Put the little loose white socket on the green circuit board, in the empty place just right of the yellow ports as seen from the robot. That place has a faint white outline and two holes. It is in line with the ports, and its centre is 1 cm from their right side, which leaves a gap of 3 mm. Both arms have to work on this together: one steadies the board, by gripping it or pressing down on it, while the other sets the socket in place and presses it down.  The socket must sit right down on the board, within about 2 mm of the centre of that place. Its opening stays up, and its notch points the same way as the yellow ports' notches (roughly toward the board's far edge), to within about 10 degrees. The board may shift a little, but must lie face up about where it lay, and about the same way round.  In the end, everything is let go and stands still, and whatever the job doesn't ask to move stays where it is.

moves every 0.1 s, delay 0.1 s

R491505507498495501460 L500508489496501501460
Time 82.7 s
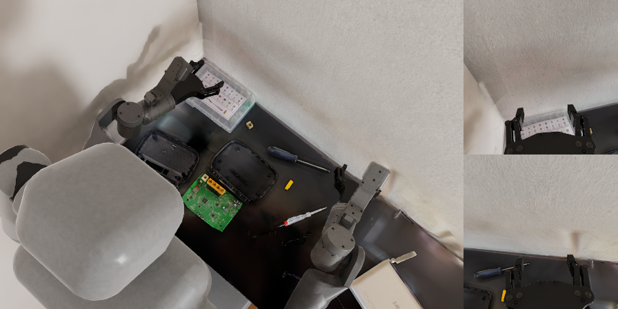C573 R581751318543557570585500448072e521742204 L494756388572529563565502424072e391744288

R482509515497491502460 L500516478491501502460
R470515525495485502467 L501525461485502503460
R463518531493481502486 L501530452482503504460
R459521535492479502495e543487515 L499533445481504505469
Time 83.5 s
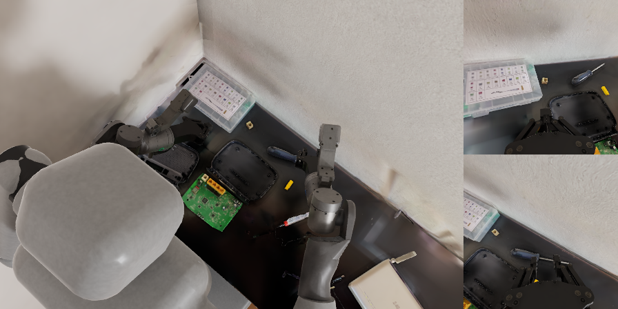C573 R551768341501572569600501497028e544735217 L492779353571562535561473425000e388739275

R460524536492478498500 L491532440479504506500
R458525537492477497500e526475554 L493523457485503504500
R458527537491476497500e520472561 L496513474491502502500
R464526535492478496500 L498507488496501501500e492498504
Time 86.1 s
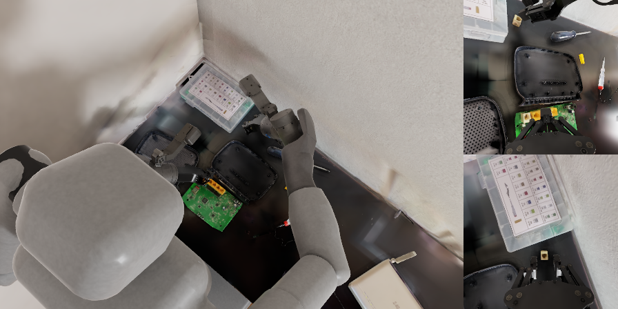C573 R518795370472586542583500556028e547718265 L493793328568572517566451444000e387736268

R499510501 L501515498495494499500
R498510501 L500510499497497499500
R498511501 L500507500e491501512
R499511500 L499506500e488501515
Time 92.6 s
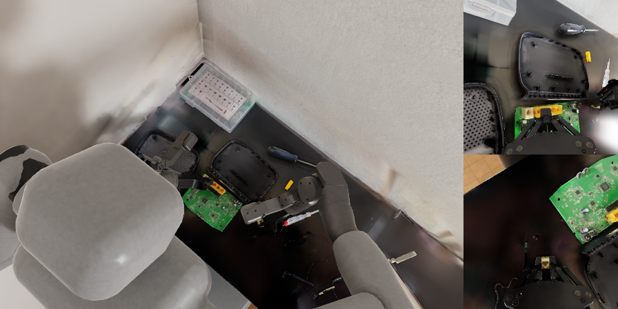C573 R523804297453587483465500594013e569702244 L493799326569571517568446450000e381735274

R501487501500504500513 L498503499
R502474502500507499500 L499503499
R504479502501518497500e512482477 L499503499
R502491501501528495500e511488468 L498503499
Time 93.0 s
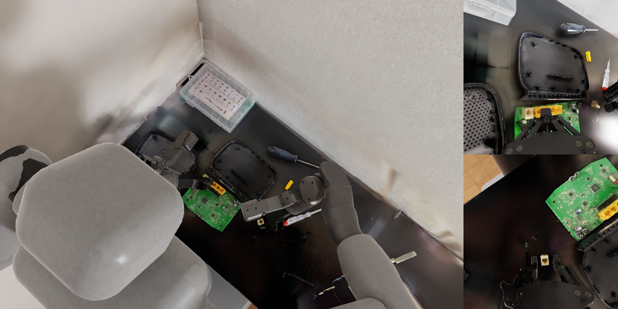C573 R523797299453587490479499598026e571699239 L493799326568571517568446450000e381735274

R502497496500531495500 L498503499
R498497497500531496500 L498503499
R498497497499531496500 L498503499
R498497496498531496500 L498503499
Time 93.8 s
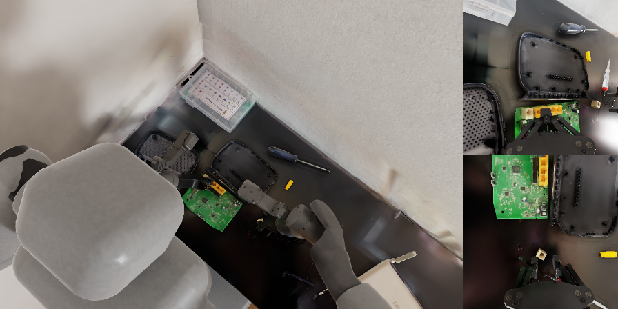C573 R525796299472594522561499579026e572699218 L493799326568571517568446450000e381735274

R498499496496528498500 L498503499
R497500495497525498500 L498503499
R496501496497521499500 L498503499
R495502496497517500500 L498503499
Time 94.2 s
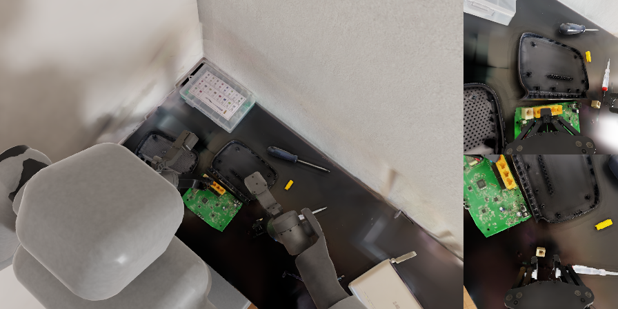C573 R526795298486596526587499549026e568707212 L493799326568571517568446450000e381735274

R496501498498512500500 L498503499
R496501498499508501500 L498503499
R497501499500504501500e499502499 L498503499
R498500499e502497501 L498503499e497500504
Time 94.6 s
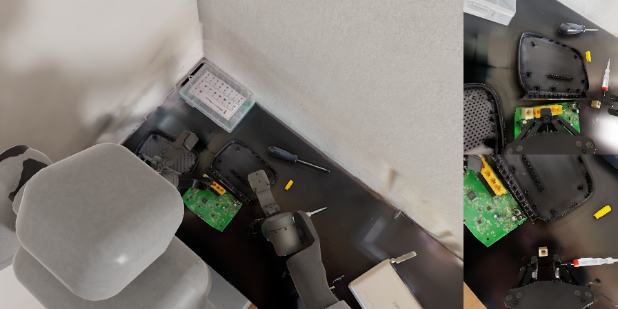C573 R525796298490596526594500534026e564714210 L493799326568571517568446450000e381735274

L498503499e497500504
L498503499
L498503499
L498503499
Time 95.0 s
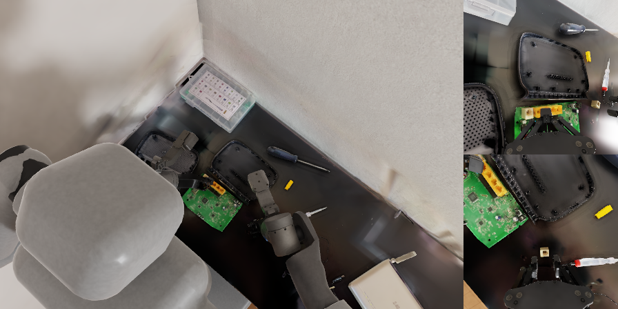C573 R524796298490596526594500534026e564713210 L493799326569571517568446450000e381735275

L498503499
L498503499
L498503499
L498503499
L498503499
L498503499
L498503499
R500506500 L498503499
R500511500500499500500 L498503499
R499512501 L498503499
R499510501e505495509 L498503499
R499509501e506493510 L498503499
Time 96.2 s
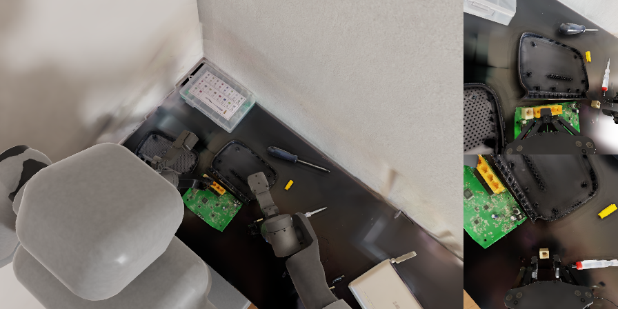C573 R524799297490596526594500535026e564713211 L493799326569571517568446450000e381735275

R502508501 L498503499
R501507501 L498503499
R499507502 L498503499
R499506502 L498503499
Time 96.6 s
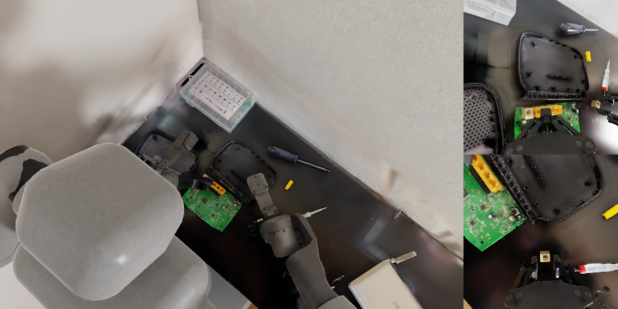C573 R525802298491596526594500535026e566712213 L493799326569571517568446450000e381735275

R499504501500499500474e504496507 L498503499
R498502500500499500474e504495506 L498503499
R501500501500500500485 L498503499
R500500501500500500487 L498503499
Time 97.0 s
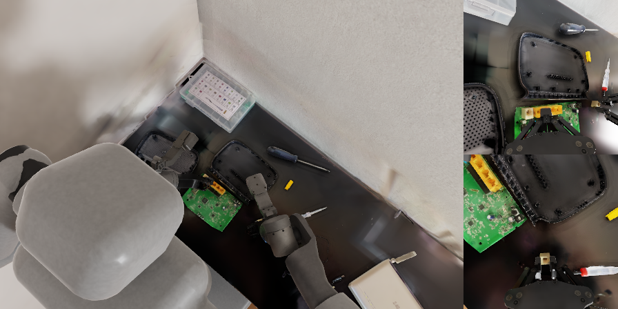C573 R524803298490596526594500535014e566711215 L493799326569571517568446450000e381735275

R500500501500500500486 L498503499
R500500501500500500486 L498503499
L498503499
L498503499
L498503499
L498503499
L498503499
L498503499
L498503499
L498503499
L498503499
L498503499
L498503499
L498503499
L498503499
R500491500 L498503499
R500481500 L498503499
R486472513501489500490 L498503499
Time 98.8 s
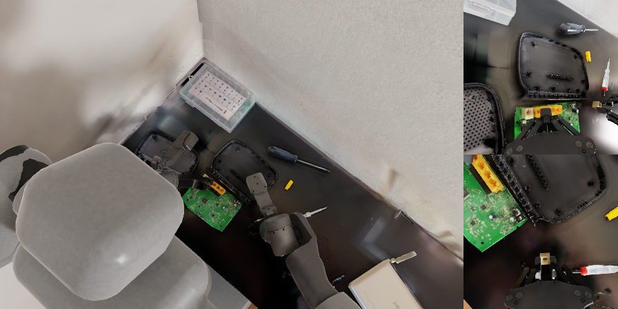C573 R524801298490596525594501535014e567710216 L493799326569571517568446450000e381735275

R472468524501478500490 L498503499
R460479535501474500490e508485562 L498503499
R459493538501474499490e502483572 L498503499
R467506531501478498490 L498503499
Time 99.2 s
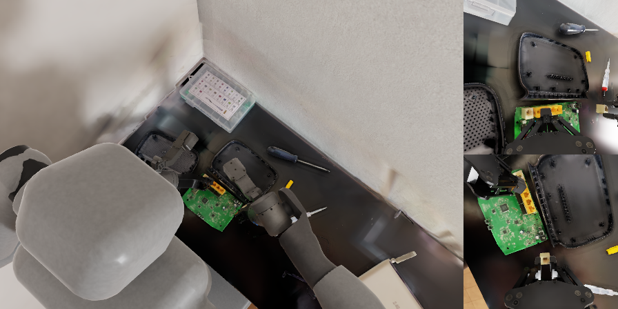C573 R511792307482596521580502560015e569707230 L493799326569571517568446450000e381735275

R476512523501482499490 L498503499
R484513514500487499490 L498503499
R490510510500491499490 L498503499
R495506504500496500490e497492516 L498503499
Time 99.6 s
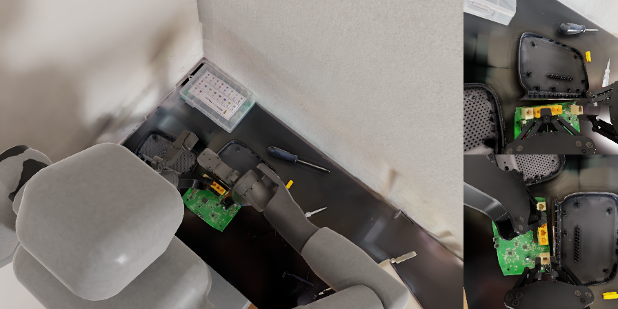C573 R502796316479596518564500577015e567703249 L493799326569571517568446450000e381735275

R499503501e499493508 L498503499
R502501501 L498503499
L498503499
L498503499
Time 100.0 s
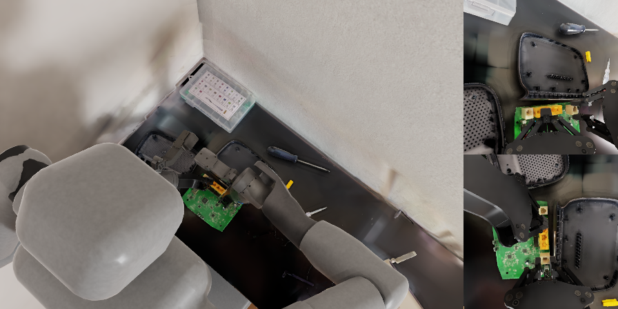C573 R501797317478596517562500578015e566701252 L493799326569571517568446450000e381735275

L498503499
L498503499
L498503499
L498503499
L498503499
L498503499
L498503499
L498503499
R501501499 L498503499
R501503499 L498503499
R501505499 L498503499
R501507499 L498503499
R499509499e498498506 L498503499
R499509499e498498507 L498503499
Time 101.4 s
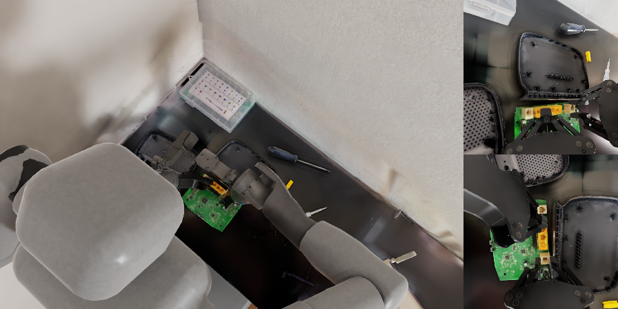C573 R501799317478596518562500578015e566701252 L493799326569571517568446450000e381735275

R501507500 L498503499
R501507499 L498503499
R500508500 L498503499
R501509499 L498503499
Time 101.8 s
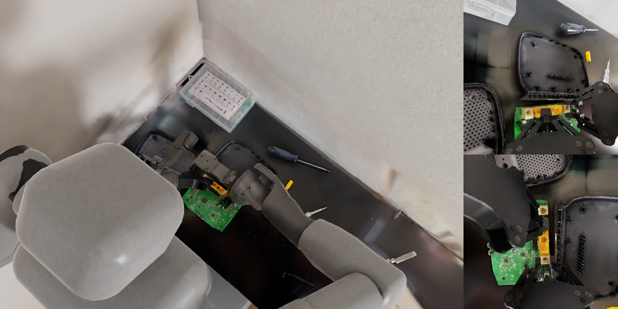C573 R501802317478596518562500578015e566701254 L493799326569571517568446450000e381735275

R501506499 L498503499
R501504499 L498503499
R501504499e499499504 L498503499
R501504499e499499504 L498503499
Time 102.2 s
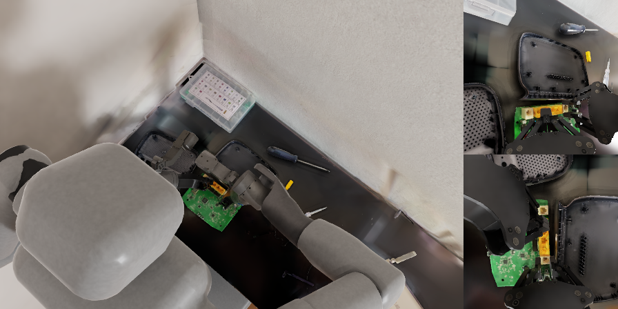C573 R501803317478596517562500578015e565701254 L493799326569571517568446450000e381735275

R501504499 L498503499
R501504499 L498503499
R501504499 L498503499
R501504499 L498503499
R501504499 L498503499
R501504499 L498503499
R501504499 L498503499
R501504499 L498503499
R501504499 L498503499
R501504499 L498503499
R501502499499500499514 L498503499
R501500499 L498503499
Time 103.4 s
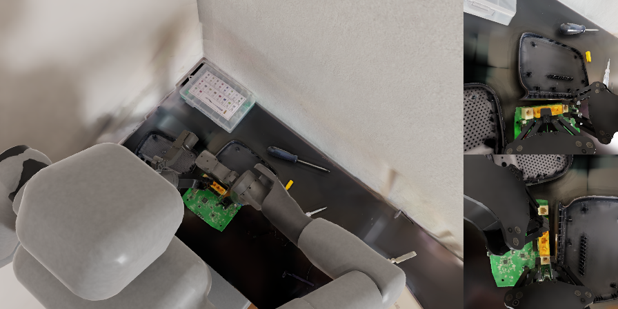C573 R501803317478596517562500578015e565701255 L493799326568571517568446450000e381735275

L498503499
R500499499500501500493 L498503499
R499490499500501500491 L497496500500499501500
R499482499500500500494 L496488502500498501500
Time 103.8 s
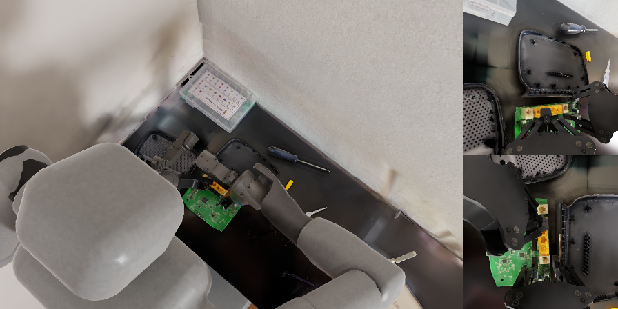C573 R501802317479596517563500578022e565700255 L492799326568571517568446451000e381735275

R500476500501500500508 L496484505500496500500
R502476500500500500509 L499483509500496498500
R502479500500500501507e506482501 L499486508500497499500
R501487500e504484503 L500490506
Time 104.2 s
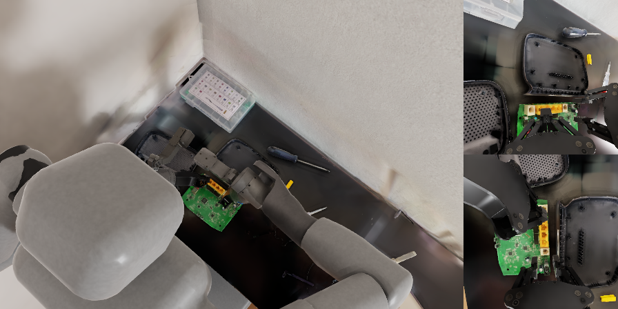C573 R501794316478596517563500578026e567697254 L490796327566573519571447453000e381734273

R504491500 L501491505500498498500
R503491498 L500492506
R502490498 L500491506500498499500
R501491499 L501491506
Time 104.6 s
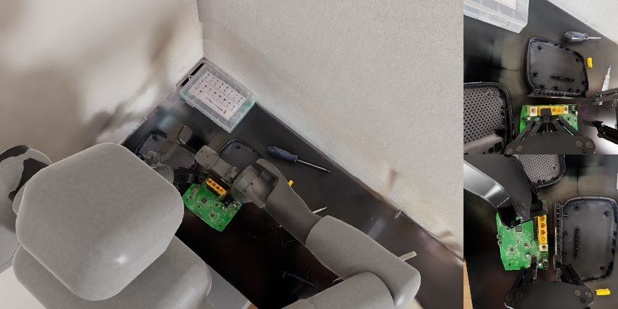C573 R502790316478596517562500578027e568692254 L489794329566573520572447455000e381734272

R501491499e502488503 L501492506501498498500e496499504
R501491499e502486504 L501492506501498498500e495499505
R502492500 L501492505
R500494500 L502493503
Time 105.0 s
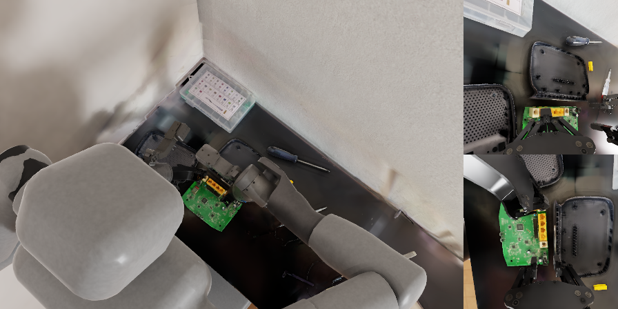C573 R502787316478596517563500578027e569689254 L489793331565572522573447457000e380734273

R500497499 L501494503
L502495503
L502495502
L502495502
L502495502
L502496501
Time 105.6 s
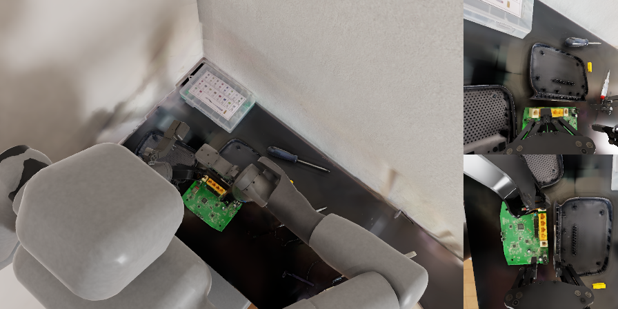C573 R502786315478596517562500578027e569688254 L488792331566572522573447456000e380734273

L502498500
L501498500
hold
hold
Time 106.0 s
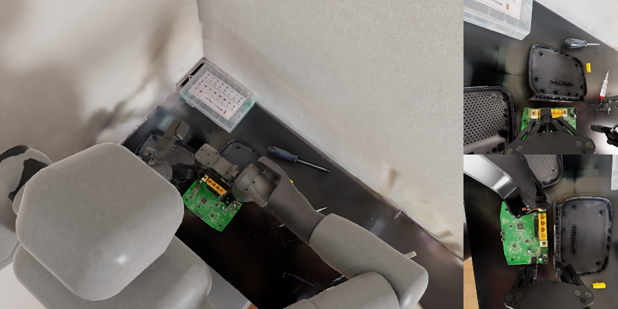C573 R502786315478596517562500578027e569688254 L489792331566572522573447456000e380734273

hold
hold
hold
hold
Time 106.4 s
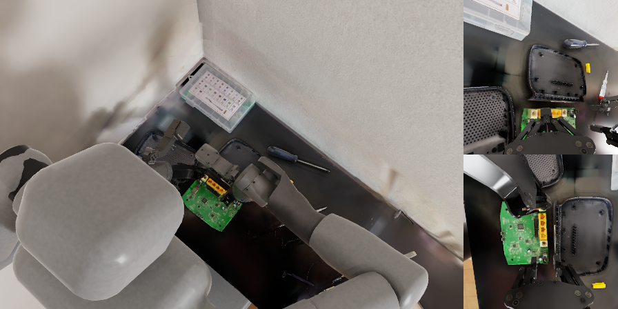C573 R502786315478596517562500578027e569688254 L489791331566572522572447456000e380734273

hold
hold
hold
hold
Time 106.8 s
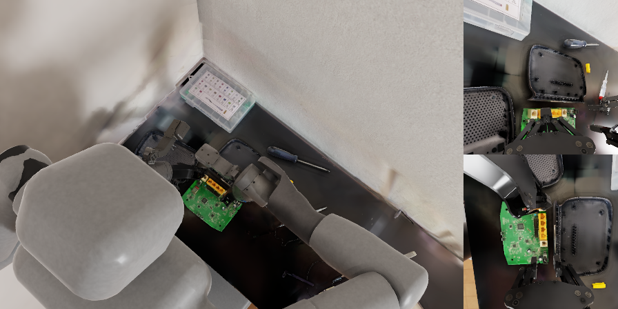C573 R502786315478596517562500578027e569688254 L489791331566572522572447456000e380734273

hold
hold
hold
hold
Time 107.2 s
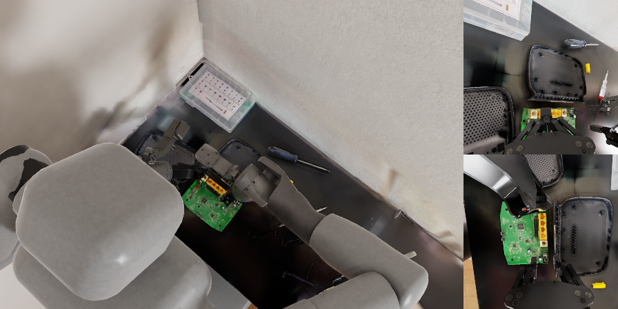C573 R502786315478596517562500578027e569688254 L489791331566572522572447456000e380734273

done
